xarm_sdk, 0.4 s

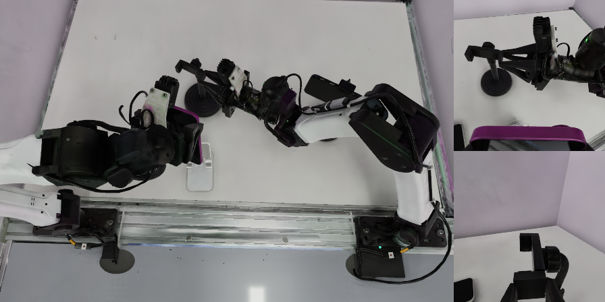R 317 83 189, 44 90 1, 89 -44 7, 23. L 155 116 289, 72 -42 -55, -41 -90 14, 72. Camera -143 17 886, 37 2 -93, 3 -100 -1
right.set_servo_cartesian([317.1, 83.4, 189.4, 85.4, -86.2, 158.4])
right.set_gripper_position(209)
left.set_servo_cartesian([154.6, 116.2, 288.7, 165.5, -55.3, -12.5])
left.set_gripper_position(640)

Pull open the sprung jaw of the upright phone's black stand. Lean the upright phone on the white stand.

right.set_gripper_position(116)
left.set_servo_cartesian([127.4, 120.2, 232.6, 172.5, -56.0, 2.8])
left.set_gripper_position(541)
